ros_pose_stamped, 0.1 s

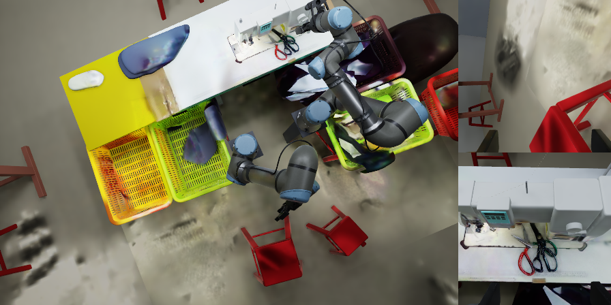R 368 -262 1147, 47 0 -88, 2 -100 1, 87. L -446 198 662, -31 82 -49, 26 -42 -87, 88. Camera -145 281 2401, 10 1 -100, -40 -91 -5
right_pose: {position: {x: 0.3677, y: -0.2619, z: 1.1475}, orientation: {x: 0.970, y: 0.010, z: 0.242, w: 0.001}}
right_gripper: {position: 0.0874}
left_pose: {position: {x: -0.4460, y: 0.1978, z: 0.6619}, orientation: {x: -0.841, y: -0.196, z: 0.065, w: 0.500}}
left_gripper: {position: 0.0876}

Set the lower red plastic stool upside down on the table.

left_pose: {position: {x: -0.4933, y: 0.1533, z: 0.6147}, orientation: {x: -0.768, y: -0.238, z: 0.166, w: 0.571}}
